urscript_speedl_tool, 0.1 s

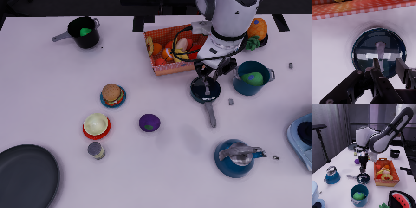R 191 631 423, 2 100 3, 100 -2 8, 32. Camera 721, 0 89 45, 100 0 0

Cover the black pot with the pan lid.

speedl(in_tool([0.006, -0.001, 0.060, 0.00, 0.00, 0.00]), a=5)
rq_move(161)
